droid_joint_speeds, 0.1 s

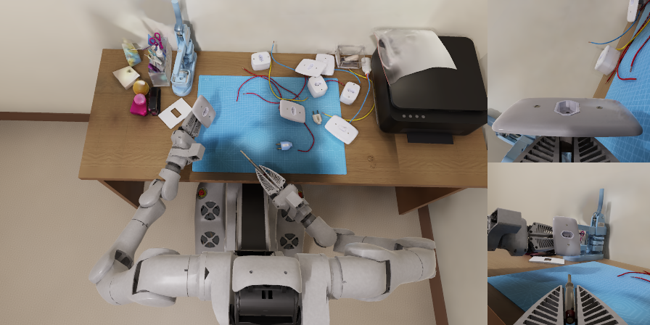R joints -69 -62 -89 -100 17 46 -33, 385 -23 59, 73 68 -1, 68 -73 10, 11. L joints 97 44 20 -96 25 -8 19, 611 214 97, 95 -31 -1, -16 -45 -88, 12. Camera -15 55 1252, 34 -1 -94, 1 -100 2

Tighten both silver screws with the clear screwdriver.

[0.32, -0.45, 0.15, -0.72, -0.63, -1.04, 0.00, 1.00, 0.00, 0.00, 0.00, 0.00, 0.00, 0.00, 0.00, 1.00]
